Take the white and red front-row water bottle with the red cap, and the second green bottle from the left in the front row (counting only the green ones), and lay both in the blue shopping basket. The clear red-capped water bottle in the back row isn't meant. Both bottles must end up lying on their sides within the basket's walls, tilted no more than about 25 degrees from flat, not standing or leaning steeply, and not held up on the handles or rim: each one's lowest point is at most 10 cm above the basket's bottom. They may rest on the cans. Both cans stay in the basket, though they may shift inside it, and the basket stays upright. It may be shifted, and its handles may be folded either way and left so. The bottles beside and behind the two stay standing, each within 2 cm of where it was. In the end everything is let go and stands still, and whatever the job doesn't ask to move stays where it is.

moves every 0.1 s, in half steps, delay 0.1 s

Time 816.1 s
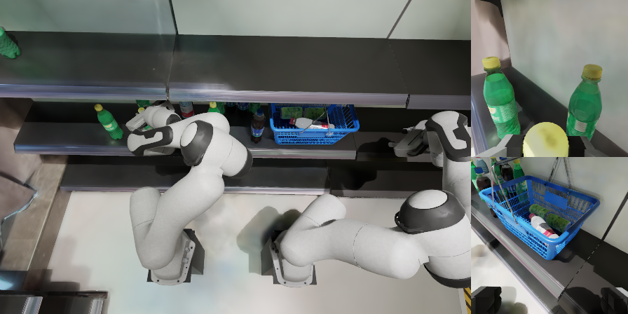C562 R657721391455574551575500566078e608644278 L394734431434548558566501575029e487658336

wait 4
L524484484504496494490
L546468468508492491490
L586460448510492486490
L605466442513492481490
L611480446512496479490
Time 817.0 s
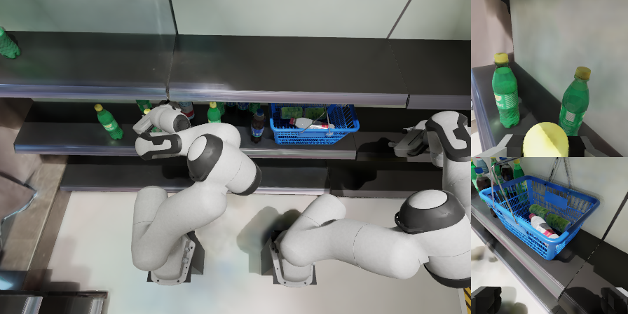C562 R657721391455574551575500566078e608644278 L406729424436551558562491578029e493656322

L607488454511498477490
L595498462510500478490
L586498467508502479490
L583502470507502477490
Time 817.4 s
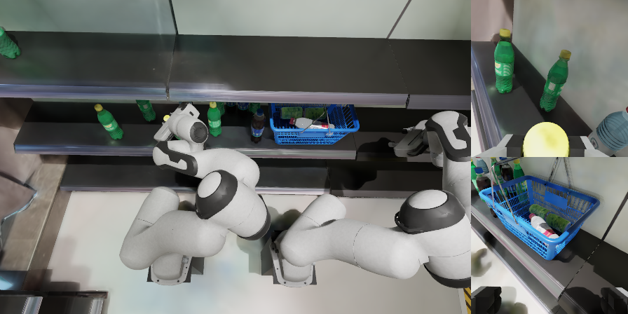C562 R657721391455574551575500566078e608644278 L430728414446557561559474576029e498656294

L584502474507502477490
L590502474506504473490
L594502473507504470490
L598496472508504466490
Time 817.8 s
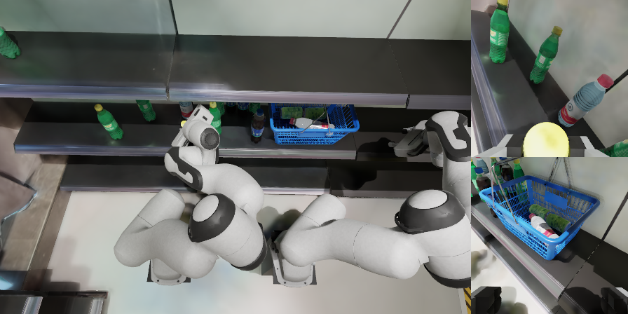C562 R657721391455574551575500566078e608644278 L447729409457563565555461574029e495655281

L597492470510504465490
L591480470511504463490
L587474469513502462490
L576464468515500463490e458494442
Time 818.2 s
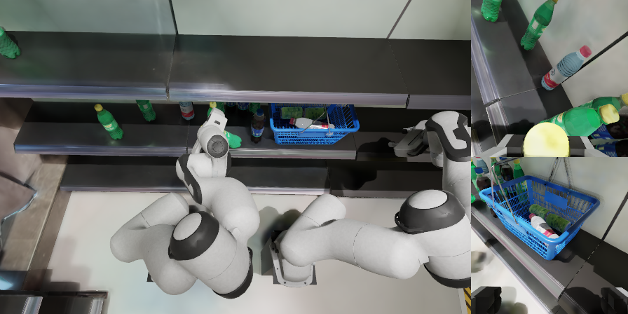C562 R657721391455574551575500566078e608644278 L470727402479568570542441569029e485651267

L570458470518496465490
L554456473519494468490
L542460480518494473490
L524470490515494480490
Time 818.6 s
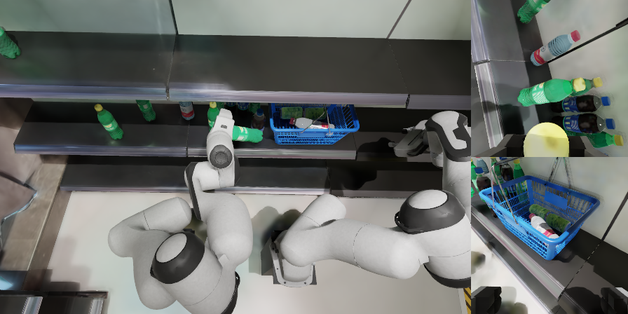C562 R657721391455574551575500566078e608644278 L482719396493562578525426562029e479651257

L519478494513494487490e500516481
L510488499508496493490e506516487
L504492501506496498490
L499496503
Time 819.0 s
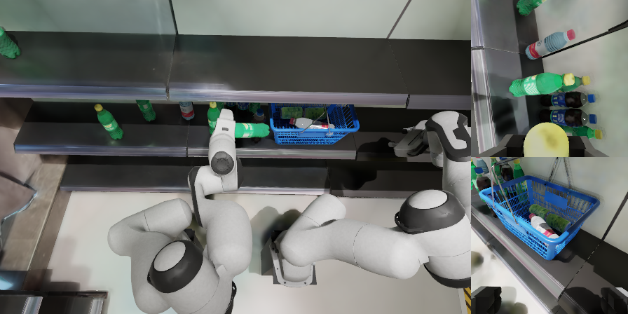C562 R657721391455574551575500566078e608644278 L485717395494559581519421559029e478653254

L497494505e501498504
L501494504e494488508
L501494502
L499494503
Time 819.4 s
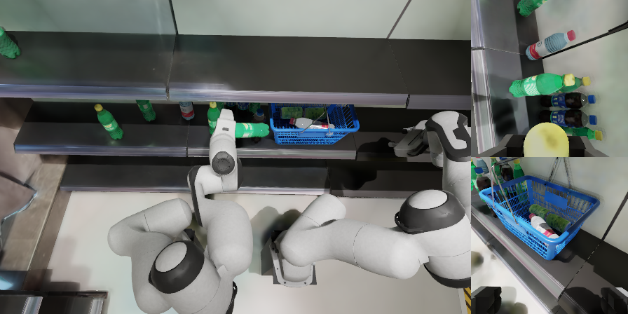C562 R657721391455574551575500566078e608644278 L485717396494559581518421559029e478653254

hold
hold
hold
hold
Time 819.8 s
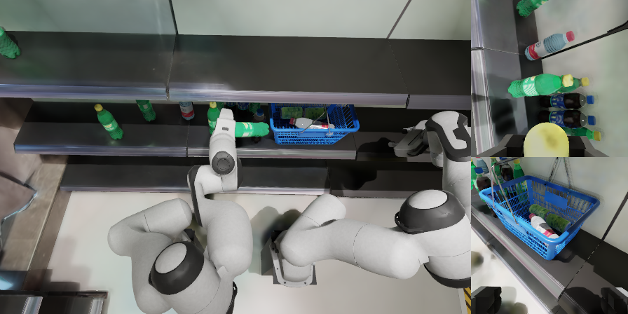C562 R657721391455574551575500566078e608644278 L485717395494558581518421559029e478654254

L531498504508496491490
L564496508517492482490
L592504516522492478490e546516529
L589514521521492480490e556526536
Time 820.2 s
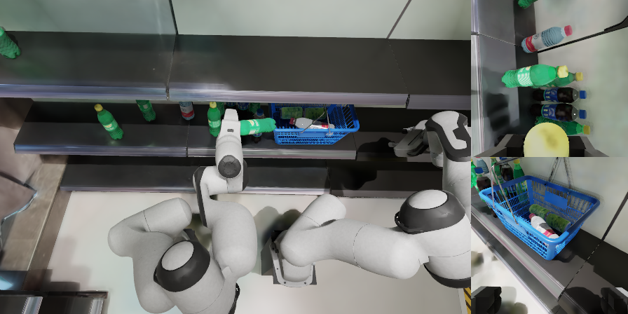C562 R657721391455574551575500566078e608644278 L493716396496553585509416553029e481655255

L587528532518494484490
L594538541517496488490
L587542553513500496490e573542573
L578540563511502503490
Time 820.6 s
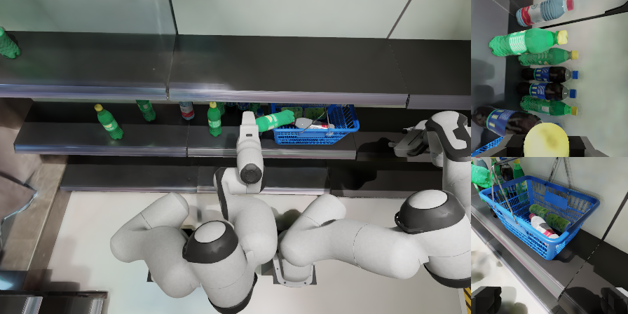C562 R657721391455574551575500566078e608644278 L514723404498541591499409541029e495661267

L566532560507508508490
L561522562506512513490
L554514560504514518490
L550510561503516522490e527528550
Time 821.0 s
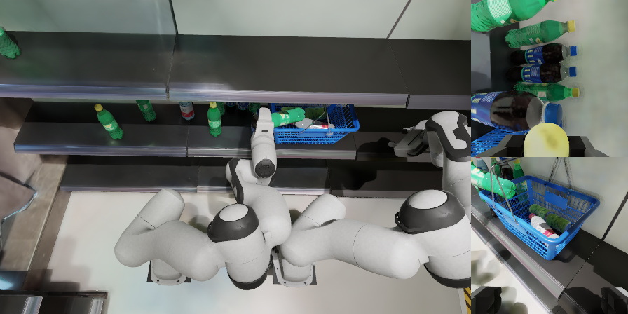C562 R657721391455574551575500566078e608644278 L526728416502537593511408537029e504669279

L551506553503518528490
L547506546503518528490
L545498546504520532490
L549496547503522535490
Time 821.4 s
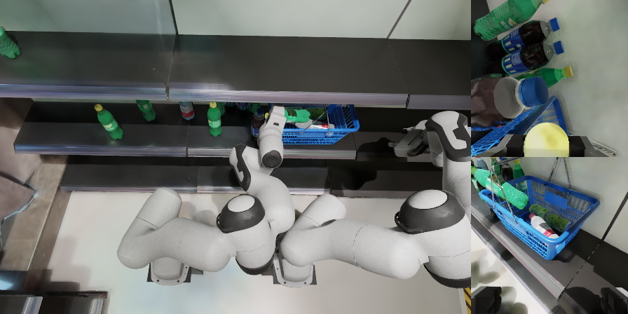C562 R657721391455574551575500566078e608644278 L535729424506536593533411532029e508674286

L550494549505522534490
L553494546506522536490
L559492546506522530490
L558488548504520524490
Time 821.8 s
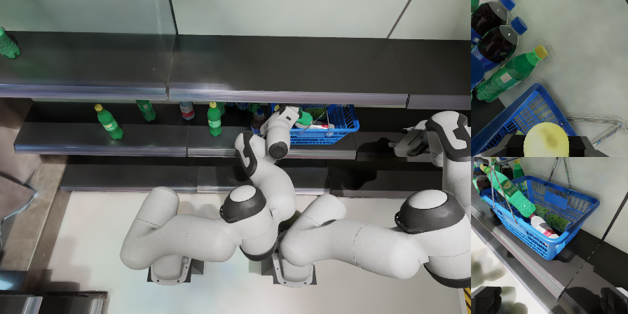C562 R657721391455574551575500566078e608644278 L546728433512534593560422521029e510677295

L555490551503516514490
L554496549500510506490
L556504547497506499490
L556510547496502493490
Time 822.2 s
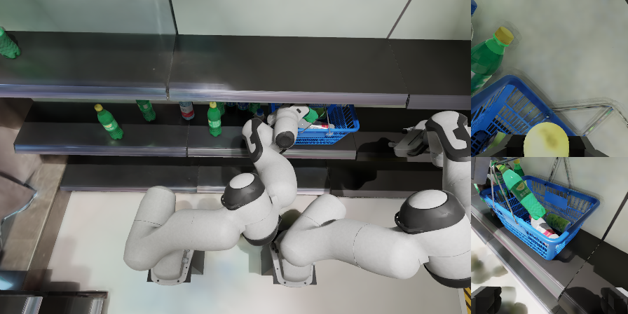C562 R657721391455574551575500566078e608644278 L558726443519534592568428513029e511679305

L551522553488496483490
L547530560483490474490
L544540555479486473490
L535546549477484474490
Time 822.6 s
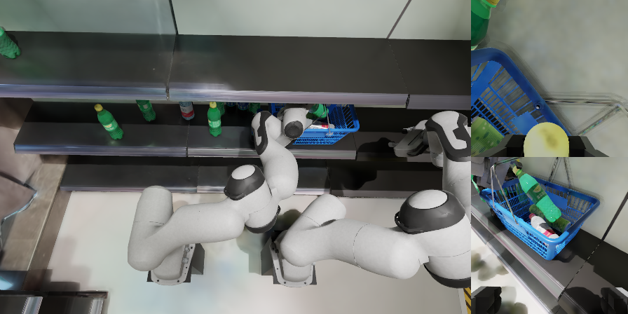C562 R657721391455574551575500566078e608644278 L567731453520540589557421523029e512687314

L528554535474484479490
L527552529475484481490
L520550521477484487490
L514548516479486492490
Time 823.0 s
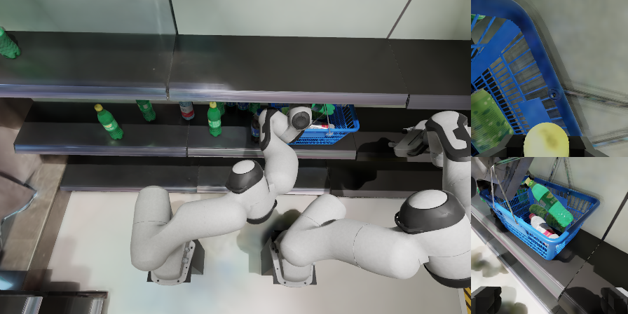C562 R657721391455574551575500566078e608644278 L573742459516553583541419543029e511695322

L504546511478486499490
L499546509477486501490
L490546508478486503490
L489546506478486505490
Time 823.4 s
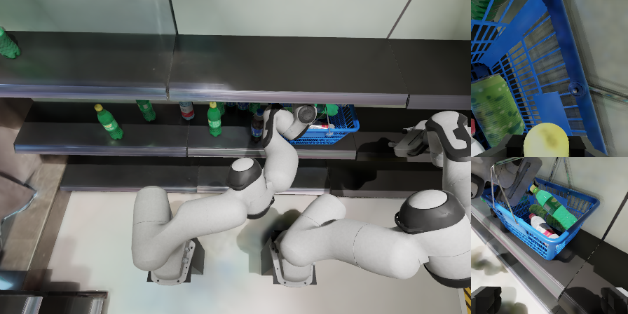C562 R657721391455574551575500566078e608644278 L575749461511564576533425558029e510699327

L487542504480486504490
L487538504480488503490
L486534503481488500490
L488534502479488501490
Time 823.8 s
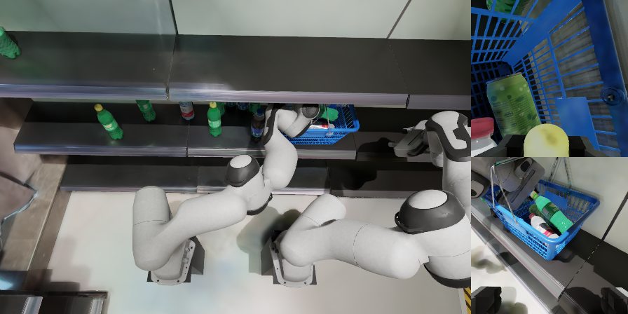C562 R657721391455574551575500566078e608644278 L574756461504573568528434570029e509701331

L489534499479488501490
L489534499479488501490
L487536498479488501490
L489534497481486500490
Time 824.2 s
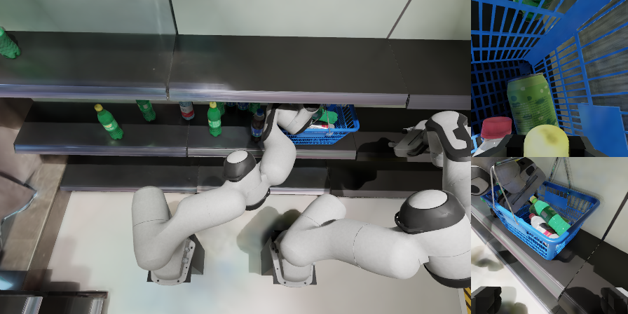C562 R657721391455574551575500566078e608644278 L572762460499582557521445580029e507702335

L491530497483488499490
L491528497485492501490
L493520498492496501528
L493514498496498501528
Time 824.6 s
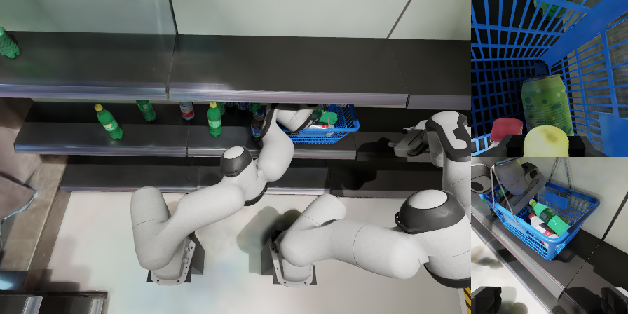C562 R657721391455574551575500566078e608644278 L571766459497588548515453587029e504703339

L493512498498498501527
L495508497498500501508
L497504497
L497504497
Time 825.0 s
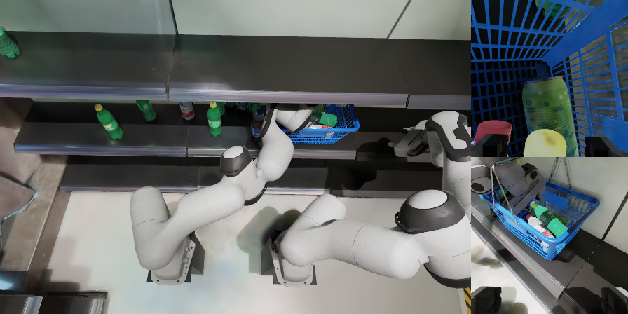C562 R657721391455574551575500566078e608644278 L571767459496588548515453587057e504704340

L497504497
hold
hold
hold
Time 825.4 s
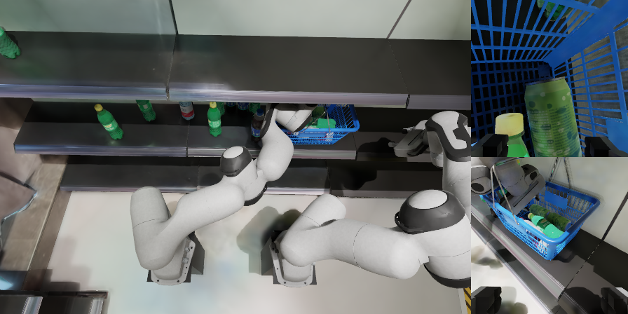C562 R657721391455574551575500566078e608644278 L571768459496588547515454587057e505703339

hold
L499486504509504501500
L499470509518510504500
L497464509523512505500
L496468506523510505500
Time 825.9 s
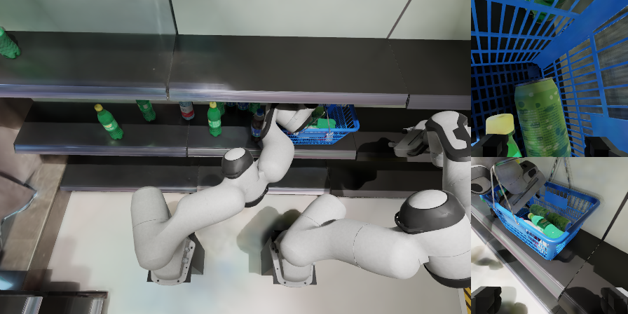C562 R657721391455574551575500566078e608644278 L571764460498584554520447582057e506703337

L495470510523512507500
L492468509525512506500
L494466506525514506500
L491464505526514508500
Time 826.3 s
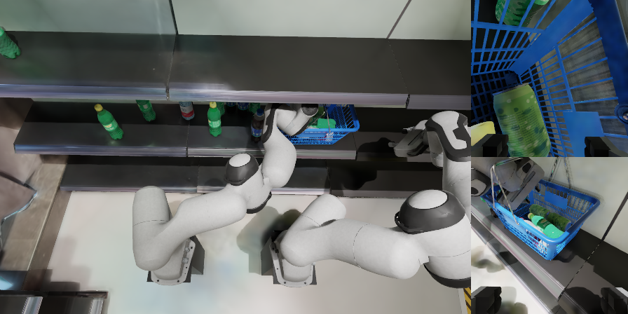C562 R657721391455574551575500566078e608644278 L570757462500574568529435570057e509701331

L494460502526516508500
L496454499528518510500
L494450494527520510500
L494446487525520511500
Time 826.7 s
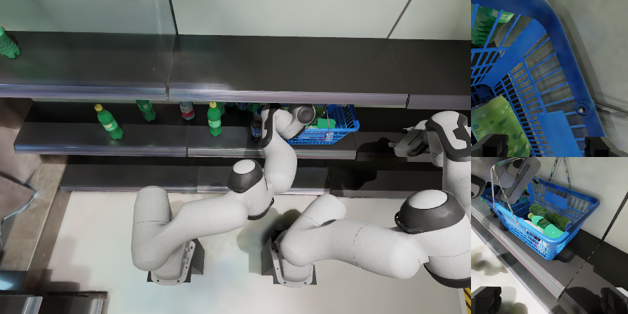C562 R657721391455574551575500566078e608644278 L569748463505559580542426552057e511699325

L494438477523524513500
L496438468524528515500
L491446453521528518500
L488452445516528522500
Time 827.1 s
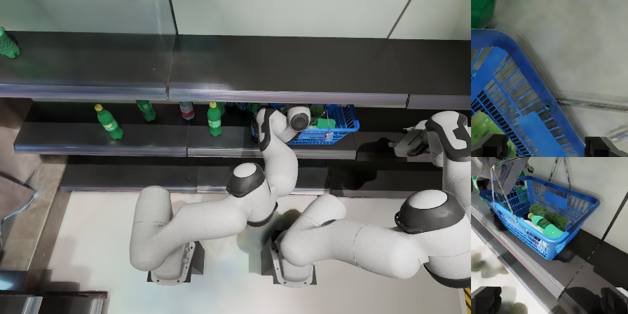C562 R657721391455574551575500566078e608644278 L568736458515546588558424530057e512692318

L479464431511522526500
L471472425509518527500
L460484423508512525500
L456490424508510523500
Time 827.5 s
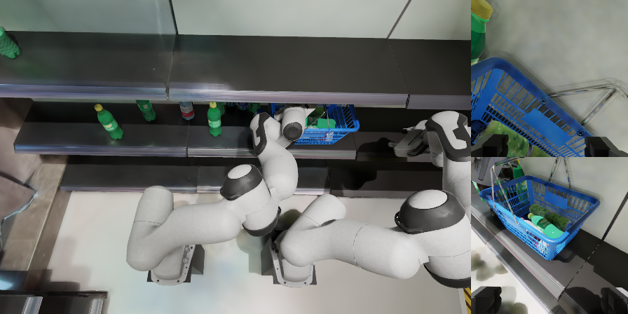C562 R657721391455574551575500566078e608644278 L564729444521542588574434514057e510678308

L446488425503506522500
L443484424501502521500
L432474415499500522500
L425468407499500523500
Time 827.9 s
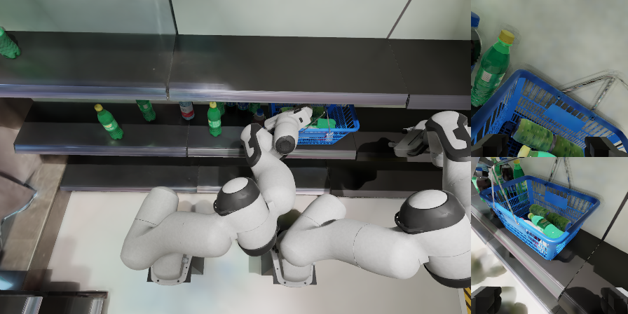C562 R657721391455574551575500566078e608644278 L553727428518544588584447509057e506668293

L422466412498500520500
L429466420497498516500
L443472441496498514500
L452474451497500511500
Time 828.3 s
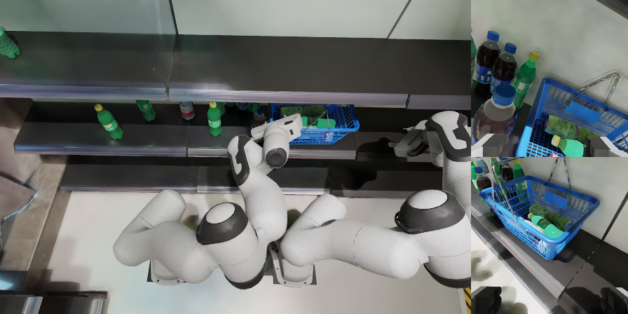C562 R657721391455574551575500566078e608644278 L538721411511547587591460510057e498661275

L477484474
L492490494
L507496508
L506496506
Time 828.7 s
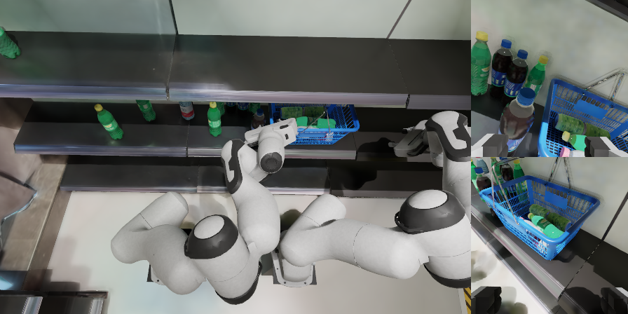C562 R657721391455574551575500566078e608644278 L533719406510549587592463510057e493658268

L505496503
L503496503
L503496503
hold
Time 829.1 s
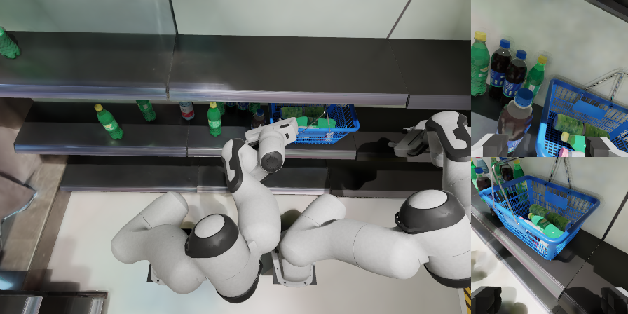C562 R657721391455574551575500566078e608644278 L534719407510549587592463510057e494658269

hold
hold
hold
hold
